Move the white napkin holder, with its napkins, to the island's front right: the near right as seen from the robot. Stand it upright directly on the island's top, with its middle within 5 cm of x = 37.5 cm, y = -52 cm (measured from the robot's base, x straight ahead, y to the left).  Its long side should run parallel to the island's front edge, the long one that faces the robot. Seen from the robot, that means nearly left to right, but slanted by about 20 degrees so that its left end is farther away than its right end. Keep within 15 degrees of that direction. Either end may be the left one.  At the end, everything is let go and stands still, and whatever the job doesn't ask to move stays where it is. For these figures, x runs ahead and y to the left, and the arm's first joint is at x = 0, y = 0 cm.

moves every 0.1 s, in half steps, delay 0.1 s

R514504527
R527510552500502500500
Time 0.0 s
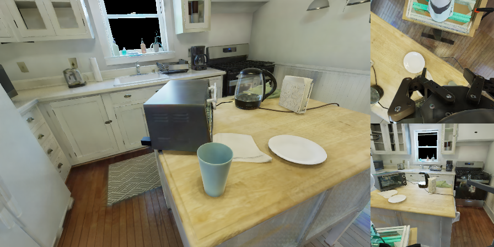C527 R569498317520598495441508420088e650432250

R531510561
R538514577502504501500
R540516585503506502500
R545516592503508502500
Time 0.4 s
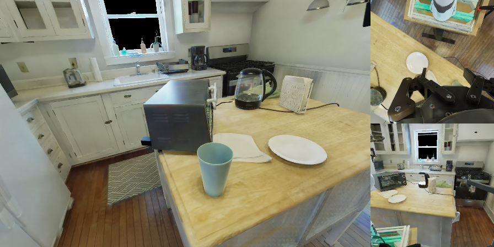C527 R573500326520598494438508422088e650432251

R537514574
R539512575503506502500
R539514578503508502500
R545514588505512503500
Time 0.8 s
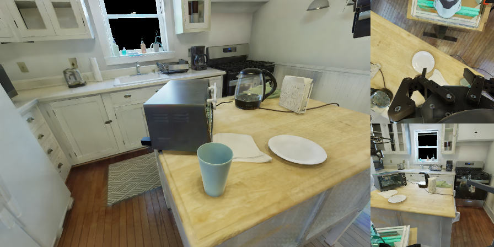C527 R579502337518598494434508426088e648431253

R537512574503510502500
R539512578503510502500
R540512580503510502500
R543510591505512503500
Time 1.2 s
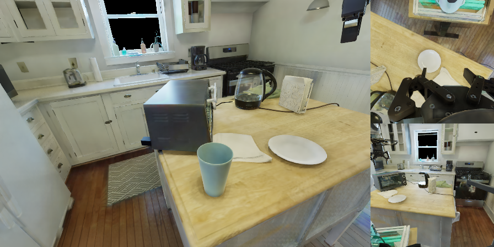C527 R584505347516599494428507431088e646430256

R535506577503510502500
R537504581503510502500
R537504586503510502500
R542506596504512500500
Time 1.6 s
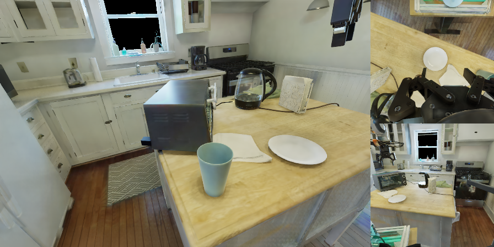C527 R590507357513599494423506436088e644429259

R536504580504510500500
R536506583504510500500
R538506588503510502500
R544506597503512502500
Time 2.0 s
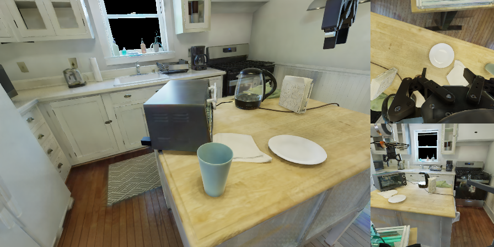C527 R595509367511599495419506442088e642429264

R537504581502510501500
R540506585502510501500
R538506588504512500500
R541506598503514502500
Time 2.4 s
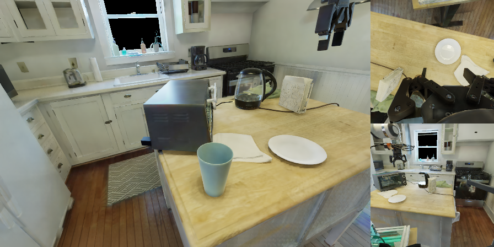C527 R601511378509599495415505448088e639428270

R535504582503510502500
R536506583502510501500
R536508587502512504500
R538508596502514504500
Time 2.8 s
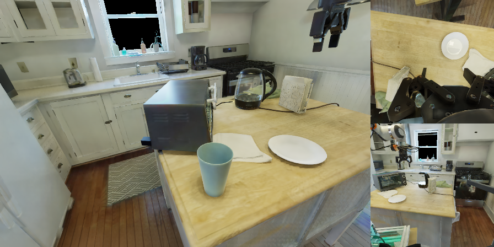C527 R607512388509600496411506454088e637429277

R530506581502510504500
R531506584501510505500
R532508587501512505500
R535508596503514507500
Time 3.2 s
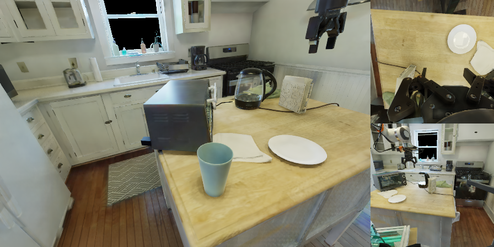C527 R612514398508600496408506461088e634430285

R530506581501510505500
R533508585501510505500
R532510590503512507500
R537510597503514507500
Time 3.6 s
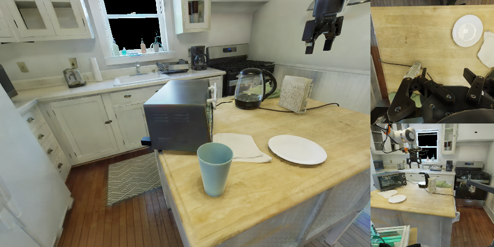C527 R617516409506600497405504468088e632432293

R530508581501510505500
R533510585501510505500
R534512591504512505500
R539512598504514505500
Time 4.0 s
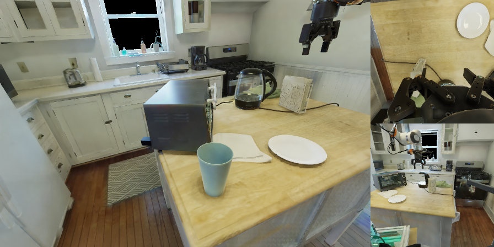C527 R623519419503600498403503475088e630435302

R532510582502510504500
R533514585502510504500
R534516591501508505500
R537516597501508505500
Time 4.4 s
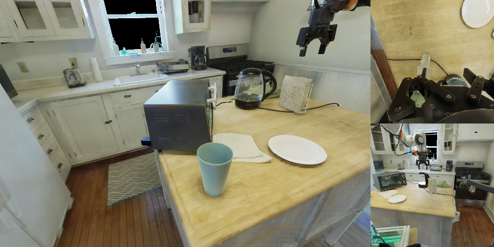C527 R628521430502600499402502482088e629440311

R533512581500506504500
R536518580
R534522579499502502500
R533522581
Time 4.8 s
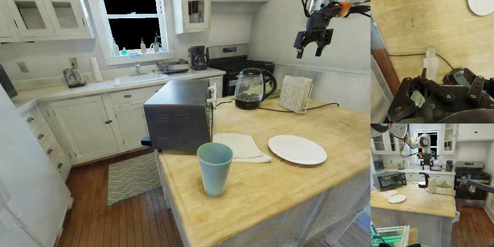C527 R633524439501600500401501486088e629445319

R531520573
R524522561
R518522551
R513520541
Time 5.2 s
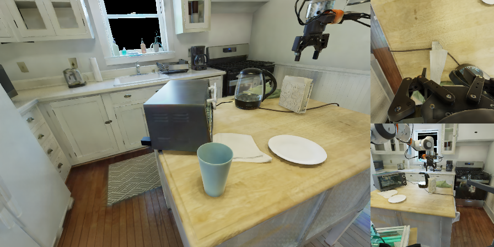C527 R638529449501600501401502487088e629453328

R508516533
R508512526
R505508522
R505508519
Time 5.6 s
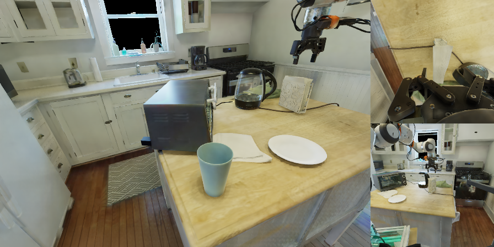C527 R639533453502600501401502487088e630457332

R506506518497496505500
R506508518497496505500
R502504515
R502502513
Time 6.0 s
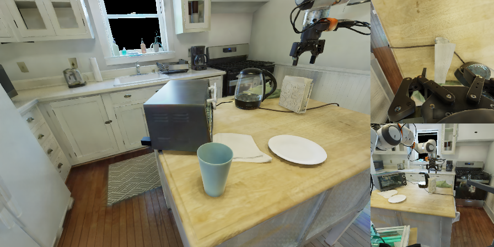C527 R640534455502600500401502487088e630460334

R498498508
R497494505
R496492502
R496492502
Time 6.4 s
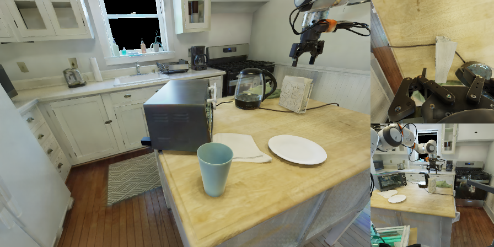C527 R640535455501600500401501486088e630461335

R498494503
hold
hold
hold
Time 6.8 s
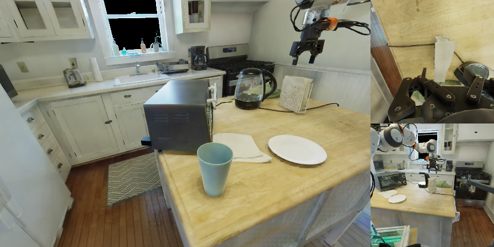C527 R640534456500600499401500485088e631462336

hold
hold
hold
hold
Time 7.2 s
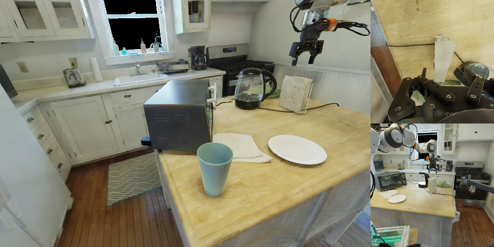C527 R640534456500600499401500485088e631463337

hold
R498526499498502499500
R495554501494504499500
R492582502492506498500
R491602504490506497500
R493594508492508498500
R497590510497508498500
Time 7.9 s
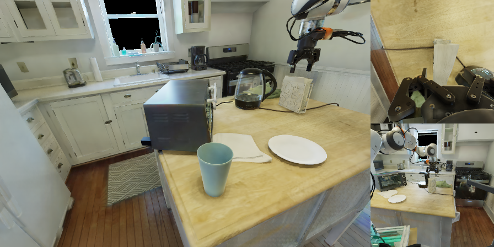C527 R639547454500600493401499485088e631467339

R498586511501506498500
R500560512505506499500
R499546509505506499460
R500536504504506500460
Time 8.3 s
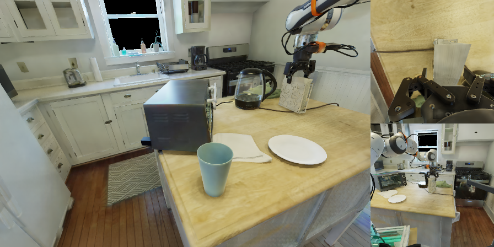C527 R639558455501600492401500485085e630472342

R499522502504506500460
R499514502504506500460
R499508502504506500460
R499506502504506500460
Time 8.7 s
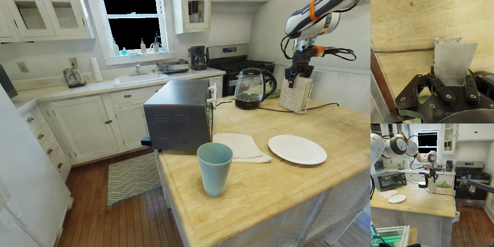C527 R639560455501600492401499485045e630472342

R499506502504506500460
R497506501504506500460
R497492501504506500460
R498480499503504499460
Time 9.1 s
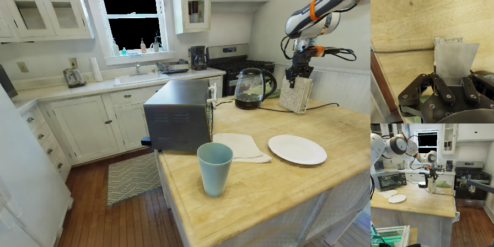C527 R639560455500600492401499486041e630472342

R498450499
R498422499
R498424499
R498430496
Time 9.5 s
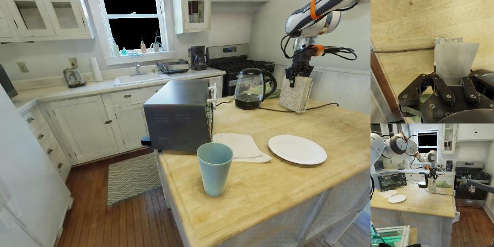C527 R639557456500600493401499487041e630471342

R500446493
R502460492
R503470495
R505480496
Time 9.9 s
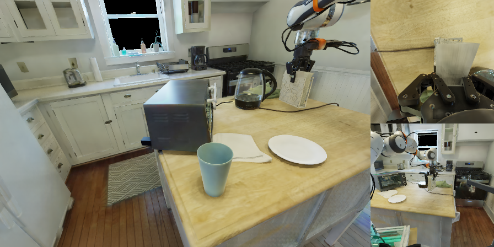C527 R638551456499600493401499488041e630470341

R505492499
R504500500
R502504501
R500504500
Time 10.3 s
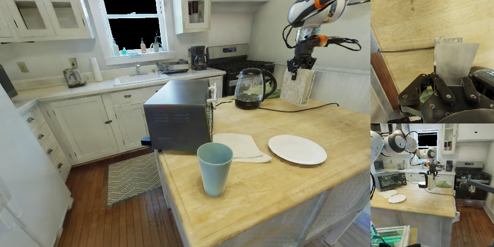C527 R639550455501600493401500488041e631469341

R499504502
R499504502
R517504487501506498490
R534504474503514499490
R549504462503528499490
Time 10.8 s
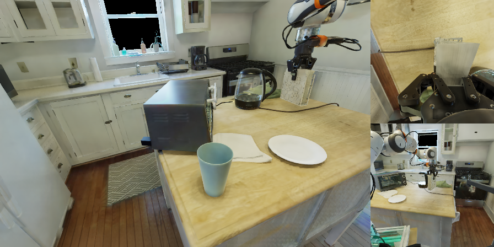C527 R640550455501600493400500490041e631468340

R557500453503540499490
R556494450504550500490
R550492448506554501490
R543492449506556501490
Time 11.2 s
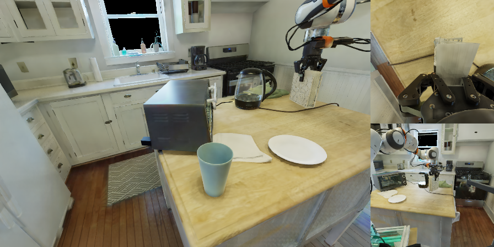C527 R649551450502600493401503512041e632463337

R539494447508556502490
R537496447508556502490
R534496448508556502490
R534496448508556502490
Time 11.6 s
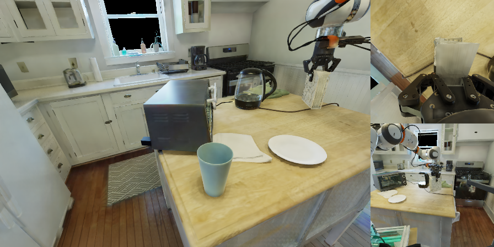C527 R657551444501600494408504538041e633458333

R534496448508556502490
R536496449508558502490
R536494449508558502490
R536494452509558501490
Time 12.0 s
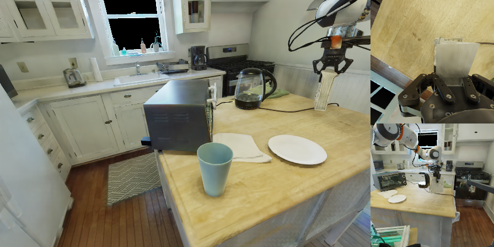C527 R664551438501600494422504563041e634453329

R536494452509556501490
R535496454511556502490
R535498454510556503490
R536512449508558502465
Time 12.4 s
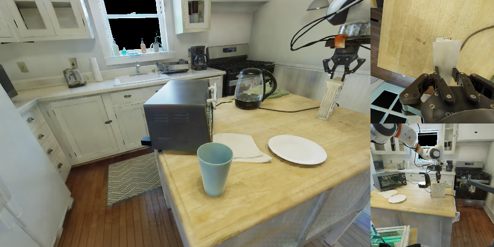C527 R671549433501600497442504582027e634449325

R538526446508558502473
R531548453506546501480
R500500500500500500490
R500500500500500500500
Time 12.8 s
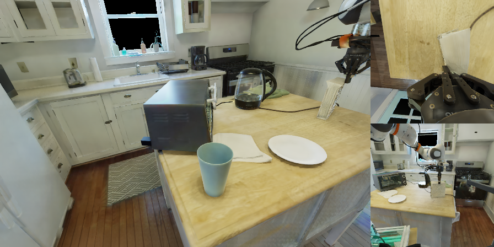C527 R677550427501600497461503592000e635447322

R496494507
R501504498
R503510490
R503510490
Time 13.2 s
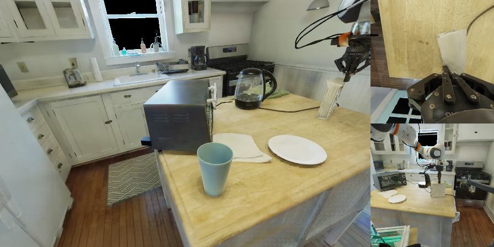C527 R676548429502600499459502591000e635447322

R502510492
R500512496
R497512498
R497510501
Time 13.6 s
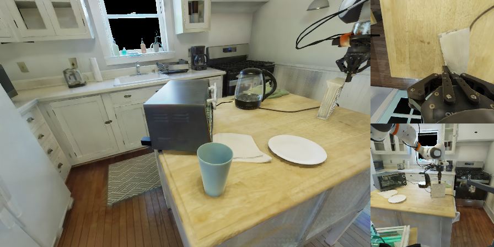C527 R677549428502600497460503591000e635447322

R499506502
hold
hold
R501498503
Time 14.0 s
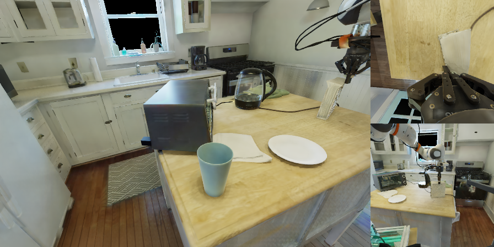C527 R676550427502600497460503592000e634447322

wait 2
R500482504
R500466504
R497452505502494501540
R493440503502490501540
R486442503499482502540
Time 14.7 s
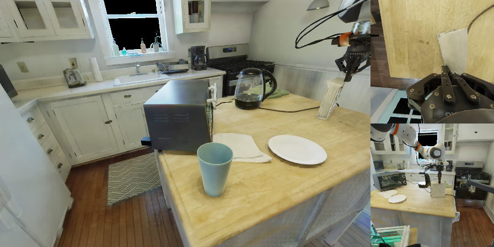C527 R676546429502600499459501591012e634446322

R480448502499476502540
R476464504497472501540
R474478505496470502540
R476494504495472501540
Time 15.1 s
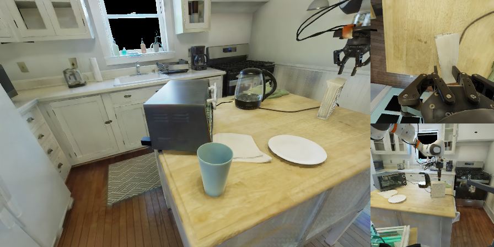C527 R673541431500600501448499586050e634445320

R479504504496474500538
R487518502496482500528
R495530501496486500519
R502544501497492498510
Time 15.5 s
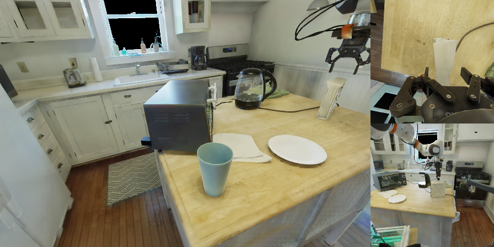C527 R670542432499600500440500580087e634446321

R504556500
R506572501
R506584501
R505564503
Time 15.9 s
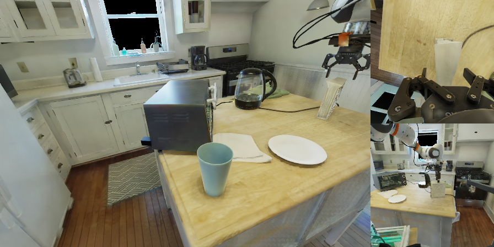C527 R670551431501600499439502579087e633448323

R505560503
R502552504
R502538504
R501532503502498504460
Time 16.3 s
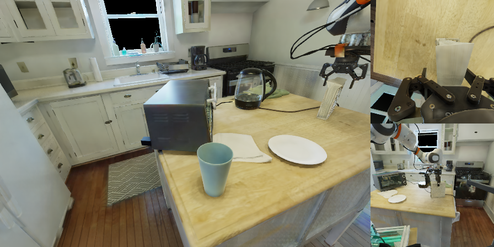C527 R670559431501600498439502579087e633450326

R501528503502498504460
R501520503502498504460
R501512503501498503460
R501508503501498503460
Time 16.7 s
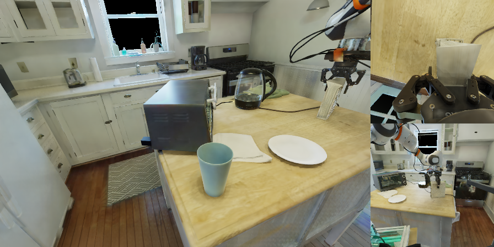C527 R670562431501600498438502579054e633451327

R501504503501500503460
R503504502501500503460
R503504502501500503460
R503496502502500501460
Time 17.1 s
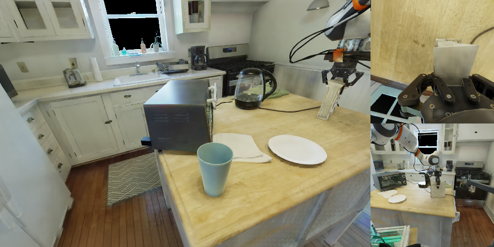C527 R670562431500600499438501579042e633451327

R503488502500500500460
R503470502
R503452502
R503452502
R503452502
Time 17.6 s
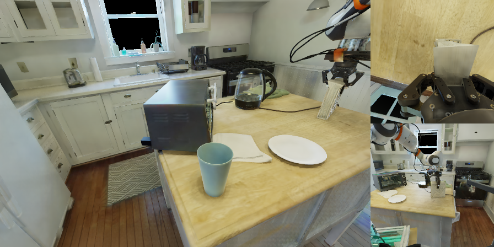C527 R670562432500600499439501579042e633451327

R503456499
R502460497
R502462497
R502462497
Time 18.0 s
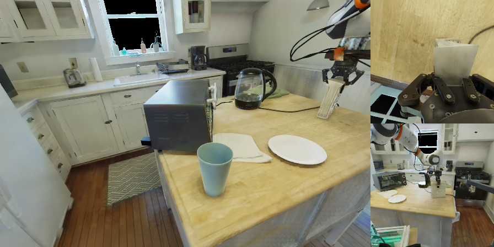C527 R670561432500600499438500579042e634451326

R502464497
R501474498
R501488498
hold
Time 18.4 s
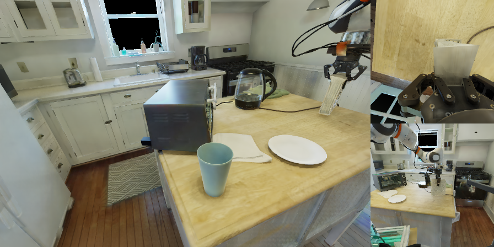C527 R670555432500600499438500578042e634449325

R500508500
R500510500
R499510502
R499510502
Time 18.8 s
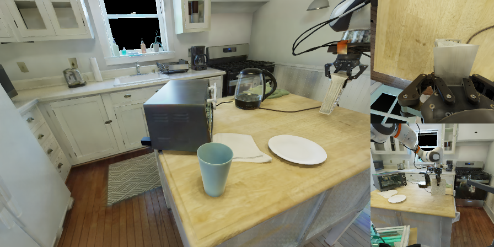C527 R670555431500600499438501579042e634449325

R499508502
R501506503
R501504503
hold
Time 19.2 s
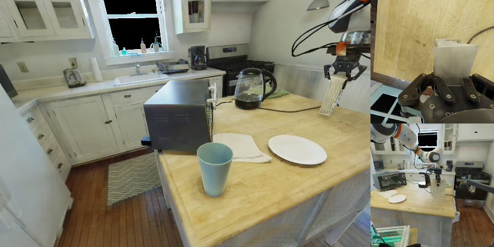C527 R670557431500600498438502579042e634450325

R502498504
R502498504
R501498505
R511498493503510499490
R521498480503520499490
R531500468502532501490
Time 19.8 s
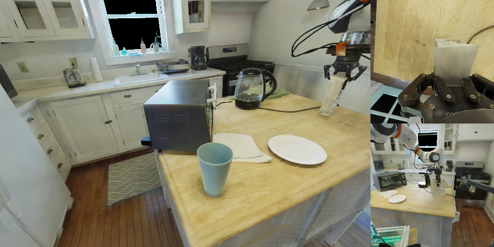C527 R671557431500600499441501581042e634449325

R537500455502540501490
R535504451501546503490
R527508451501546503490
R512512461502534504490
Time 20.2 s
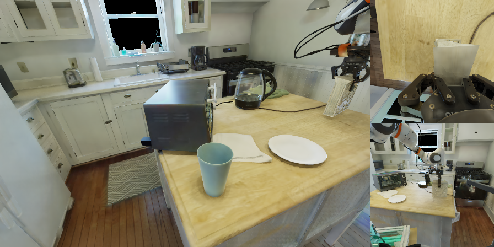C527 R678558426502600498459503591042e635449324

R498516473502522504490
R488518481504512505490
R484518488504506505490
R485516491504504505490
